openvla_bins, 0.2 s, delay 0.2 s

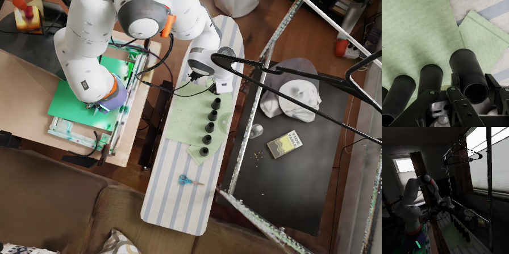R 132 -199 1217, 3 14 99, 63 -77 9, 33. Camera 1425, 0 -16 -99

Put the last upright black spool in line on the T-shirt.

128 129 133 127 127 129 0
